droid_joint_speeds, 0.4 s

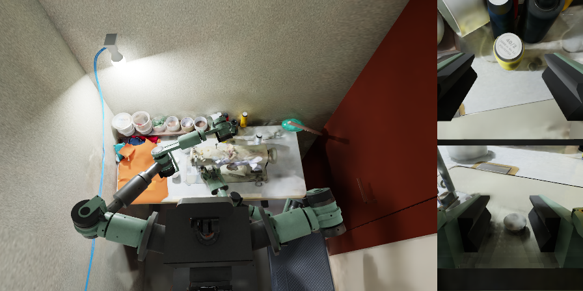R joints 113 -98 -140 -88 -37 58 61, 424 15 17, 86 32 -40, 35 -94 0, 35. L joints 9 113 -33 -42 -37 85 -62, 596 -77 168, 41 -7 -91, -17 -99 0, 57. Camera -187 -37 1428, 48 -1 -88, -3 -100 -1

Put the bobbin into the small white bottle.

[0.03, 0.04, -0.06, -0.03, 0.03, 0.05, 0.05, 0.52, 0.00, 0.00, 0.00, 0.00, 0.00, 0.00, 0.00, 0.21]
